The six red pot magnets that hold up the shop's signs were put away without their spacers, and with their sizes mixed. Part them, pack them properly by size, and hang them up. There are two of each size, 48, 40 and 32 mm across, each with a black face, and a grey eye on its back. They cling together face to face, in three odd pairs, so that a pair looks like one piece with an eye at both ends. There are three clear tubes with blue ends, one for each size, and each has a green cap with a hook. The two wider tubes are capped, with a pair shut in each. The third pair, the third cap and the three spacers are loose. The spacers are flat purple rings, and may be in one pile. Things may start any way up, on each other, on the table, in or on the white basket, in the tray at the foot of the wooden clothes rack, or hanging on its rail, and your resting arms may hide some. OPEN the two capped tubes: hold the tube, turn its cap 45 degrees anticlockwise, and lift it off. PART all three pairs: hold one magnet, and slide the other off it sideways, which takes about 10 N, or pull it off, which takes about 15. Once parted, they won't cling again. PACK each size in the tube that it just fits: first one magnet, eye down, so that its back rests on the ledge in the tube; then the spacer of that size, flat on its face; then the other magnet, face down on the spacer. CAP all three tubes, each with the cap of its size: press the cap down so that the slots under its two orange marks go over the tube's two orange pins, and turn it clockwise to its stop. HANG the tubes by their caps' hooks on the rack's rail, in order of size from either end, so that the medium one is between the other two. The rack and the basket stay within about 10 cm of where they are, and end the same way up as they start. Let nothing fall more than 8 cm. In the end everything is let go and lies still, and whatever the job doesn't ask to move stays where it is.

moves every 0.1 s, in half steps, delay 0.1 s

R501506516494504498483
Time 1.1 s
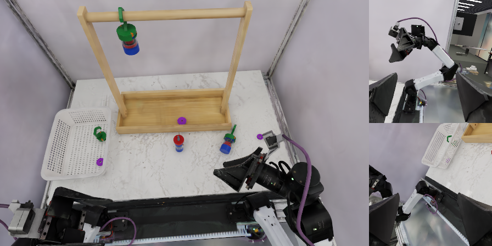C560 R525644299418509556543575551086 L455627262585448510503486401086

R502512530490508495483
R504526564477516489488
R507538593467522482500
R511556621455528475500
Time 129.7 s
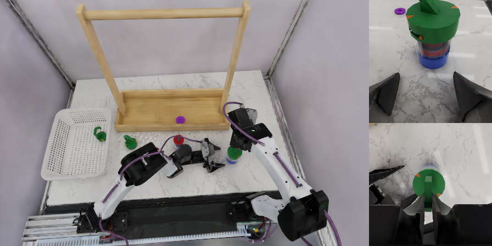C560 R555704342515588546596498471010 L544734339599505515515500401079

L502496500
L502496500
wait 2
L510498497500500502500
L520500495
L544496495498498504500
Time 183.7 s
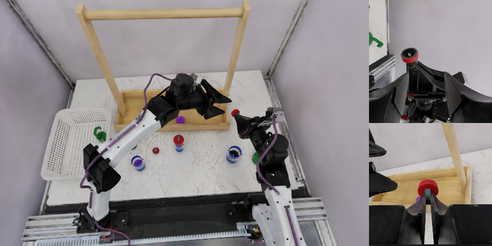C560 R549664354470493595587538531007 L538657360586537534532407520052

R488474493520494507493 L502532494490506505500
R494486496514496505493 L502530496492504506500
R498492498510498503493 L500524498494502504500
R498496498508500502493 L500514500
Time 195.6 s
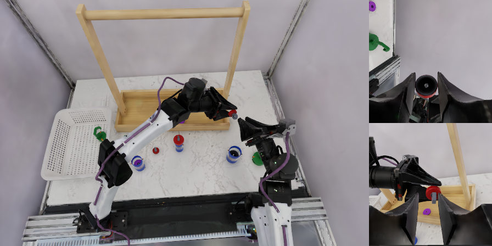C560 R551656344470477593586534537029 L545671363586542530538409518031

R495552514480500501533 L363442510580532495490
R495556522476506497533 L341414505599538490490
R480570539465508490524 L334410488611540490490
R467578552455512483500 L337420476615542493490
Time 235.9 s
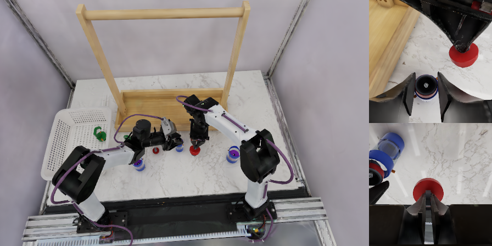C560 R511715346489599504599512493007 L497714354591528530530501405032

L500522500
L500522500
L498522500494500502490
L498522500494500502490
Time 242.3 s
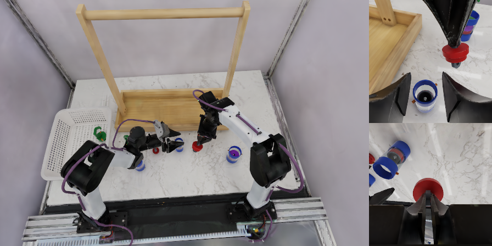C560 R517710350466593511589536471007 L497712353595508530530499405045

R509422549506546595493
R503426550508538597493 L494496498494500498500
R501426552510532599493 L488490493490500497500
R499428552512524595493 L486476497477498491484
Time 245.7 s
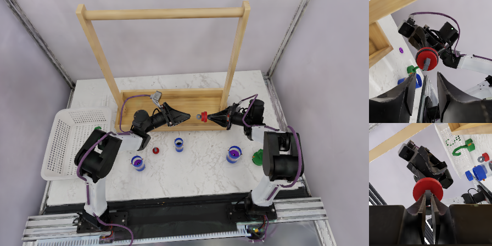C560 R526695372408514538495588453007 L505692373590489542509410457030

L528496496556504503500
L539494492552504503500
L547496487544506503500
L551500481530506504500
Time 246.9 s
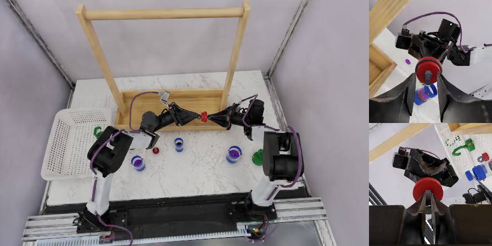C560 R526696372409515538495588453007 L514692373591479536509425434030

L511506491
L506506494
L502504498
hold
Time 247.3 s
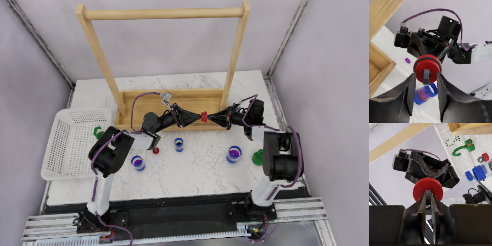C560 R526696372409515538495588453007 L515693372591479535509426433030

hold
L498498500500500500470
L498498500500500500470
L498498500500500500480
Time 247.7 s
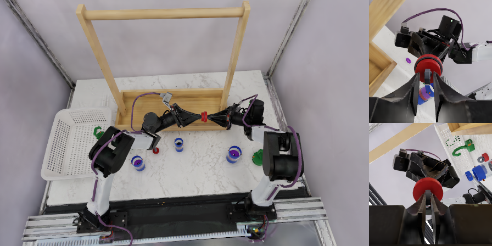C560 R526696372409515538495588453007 L515693372591479535509427433007

L498500500498500500493
L498500500498500500493
L498500500498500500493
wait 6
R502500498 L494500500
R504500496 L490498501
R510502497 L484498501
R514502495 L480498497
R522502495 L472498494
R530502498 L464496496
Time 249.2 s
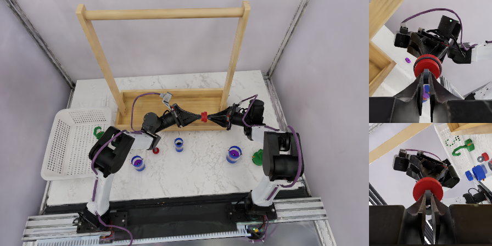C560 R526696372408515537495587452007 L515693372591479535508426434007

R538500500 L456492497
R546498507 L448488503
R551494511504504500493 L442486507
R555492519506508500493 L437484512
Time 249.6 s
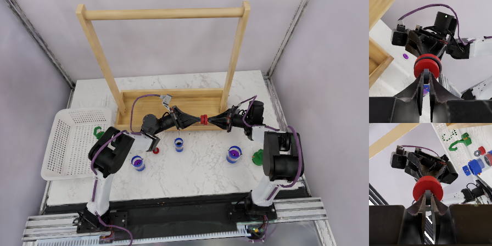C560 R526698368407515532497586449007 L515695368593480532507425434007

R558490527508512498493 L437482520504492498493
R560486534510514499493 L434478528506490498493
R533486524510506499493 L459470516508494496493
R501488510508496498493 L489464489510504497493
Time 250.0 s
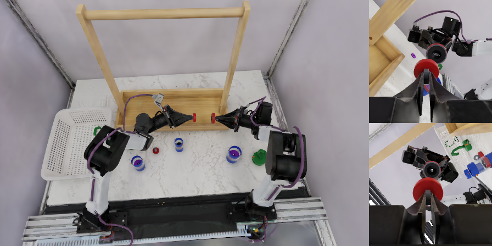C560 R536698372410515540492586450007 L504697375590482540513424437007

R496490506506494498493 L505464476510508497493
R496490506506494498493 L505464476510508497493
R496490506506494500493 L505464476510506497493
R496492504506496500493 L505464476510506497493
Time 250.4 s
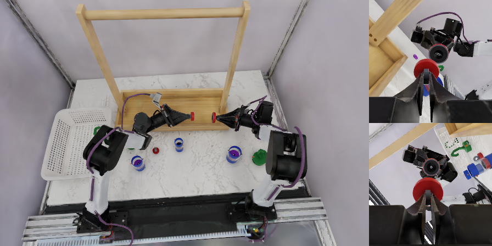C560 R536697372410516540493587451007 L504697375590482539513424437007

R494496500 L505466480508506496493
R496498498 L503472486508504496493
R498496500 L500488494
hold
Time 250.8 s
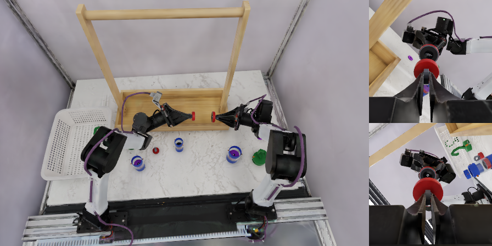C560 R535697372409515539494587452007 L505691372591478536509427432007

L500508502
L500510502
L500508502
L500508502
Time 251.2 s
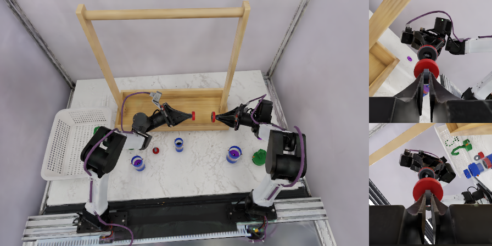C560 R535696372409515538494588452007 L505691372591478535509427432007

L500508502
L500508504
L500508502
L500506502
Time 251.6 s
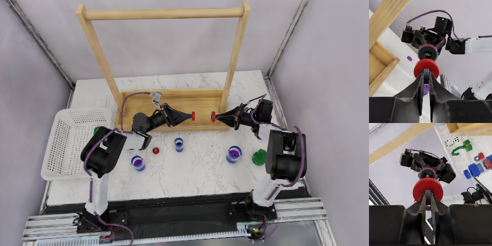C560 R535696372409514539494588453007 L505691372591478535509427432007

L500506502
R498508498498500494493 L494514498498502508493
R496514496497500490493 L490524491497506516493
R496520494495502478493 L479530481498510528493
R496524492494506466493 L465528474502512538493
R498526492495508450493 L454512463508516543493
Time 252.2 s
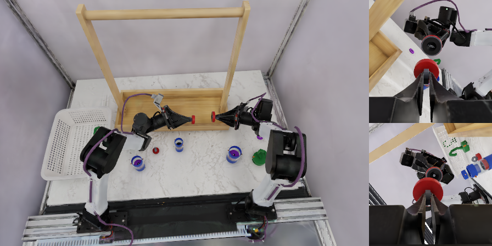C560 R535698373410520538499588453007 L505697369594489532513425435007

R501522488498510436493 L440506464513516547493
R505516484503510422493 L438512462513518549493
R507516480505510412493 L440526460509518551493
R518522467504504406493 L441538454505520550493
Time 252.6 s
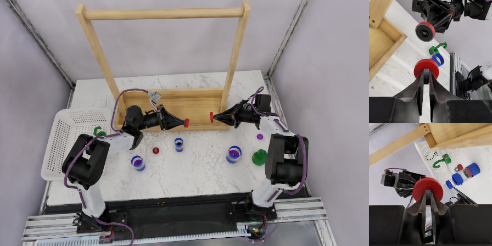C560 R534698373420544542523586455007 L497694364596505527523435428007

R527526457502500402493 L441542454501520550493
R548532437498490400493 L439538454501520550493
R565534420496482400493 L438524456503520548493
R584534403492472399493 L439512454505520548493
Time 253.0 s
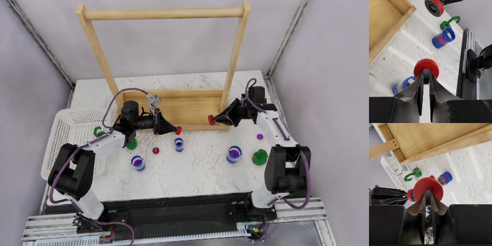C560 R535699369442571541559571460007 L489700359594528520533442425007

R597530391490466399493 L437510450505520548493
R601526388488462401493 L431512450505520550493
R603522388488460401493 L425518450505520554493
R596522397489464409493 L415520445504522560493
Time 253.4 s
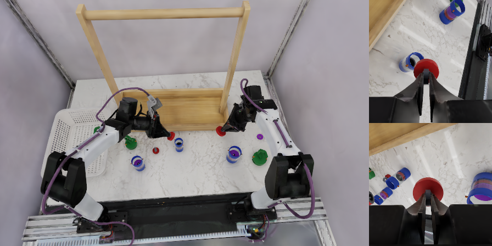C560 R544703357470590530588539472007 L482701353587547514538453420007

R590522407491468415493 L409518439506524566493
R575528424494476432493 L398516432508526575493
R564542432491482445493 L390512429509528579493
R551546443488490461493 L382510427511530585493
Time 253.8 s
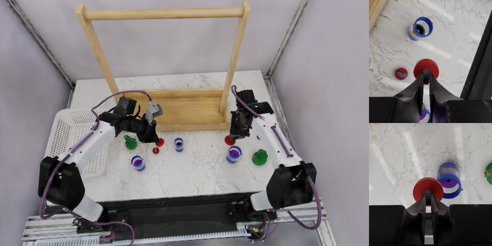C560 R550705348492596528598512487007 L469704346569572510543470415007

R541542454490496473493 L384508425511532587493
R532526468493498480493 L394512430509530581493
R528516474495500484493 L403514438510526573493
R525510479499500486493 L423520453507520556493
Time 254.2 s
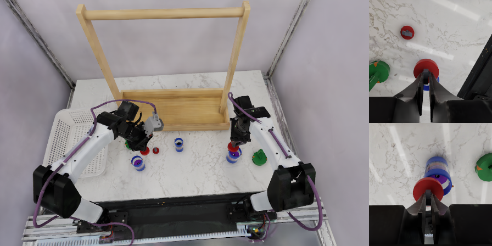C560 R552709345497597524599506488007 L457706338540591508537492408007

R525508479499500486493 L438530458503514544493
R523508479499500486493 L456534463496510530493
R525508477497500486493 L472530472493506518493
R521506479497500488493 L483516481493504510493
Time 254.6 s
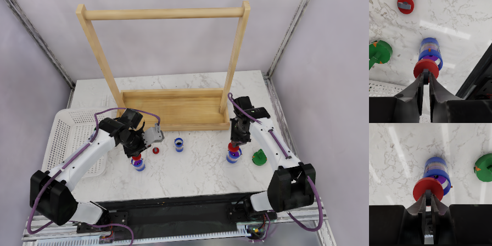C560 R553709344499597525599504489007 L450710333524597508533500406007

R515504485497500490493 L491506487496504506493
R511504489496500494493 L493502490496504504493
R505504490 L495502490
R502502492 L495502490
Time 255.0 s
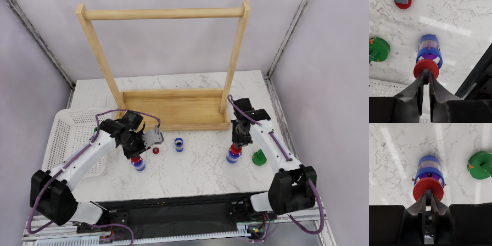C560 R555710343503597524599500489007 L450711333523597508533500406007

R500502496 L495502490
L495502490
L495502490
L495502490
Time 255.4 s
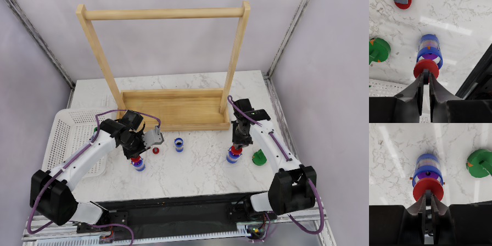C560 R556710343503597523599499489007 L450711333523597508531500405007

L496502492
L498502494
hold
hold
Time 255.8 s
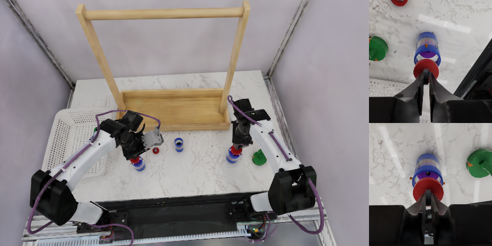C560 R556710343503597523599499489007 L449711331522597506531499405007

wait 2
R498502502 L502504502
R498506502 L504506502502498498493
R496512502 L506512502
R496516502502500502493 L506518502
R496518506 L508518508
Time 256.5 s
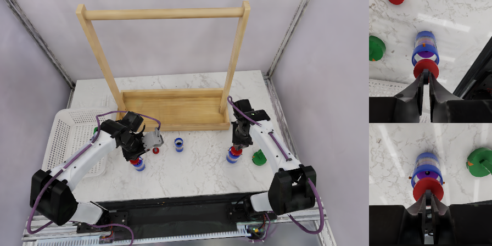C560 R556711341504598522599499489007 L449713330521598504531498405007

R493516510 L507516510506498496493
R493512512506500502493 L507514512506498496493
R493510514506500502493 L507514510504498496493
R493508512506500502493 L505510510504498496493
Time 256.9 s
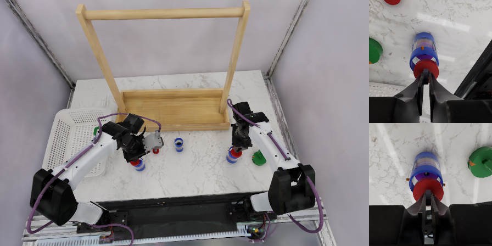C560 R556714341504598521599499489007 L449715330522597505531498405007

R493508510 L504510508
R496508508 L504510504
R496508506 L502508502
R498506506 L502508502
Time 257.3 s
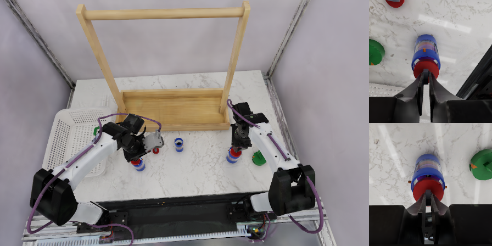C560 R555714342503597523599500489007 L449715331522597506531499405007

R498504504 L502508502
R498504504 L502508502
R498506504 L502508502
R498504504 L502508502
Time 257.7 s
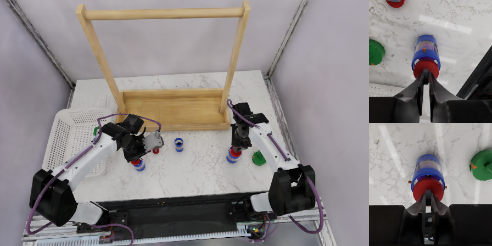C560 R555714342503597523599500489007 L449715331523597507531500405007

R498504504 L502508502
R498504504 L502508502
R498504504 L502508502
L502508502
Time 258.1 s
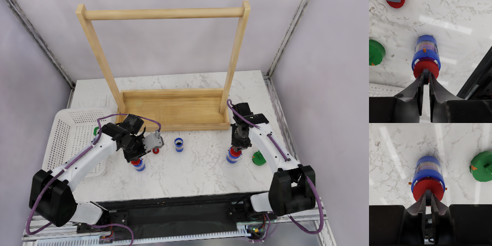C560 R555715342503597525599500489007 L449715331523597507531500405007

L502508502
L502508502
L502508502
L502508502
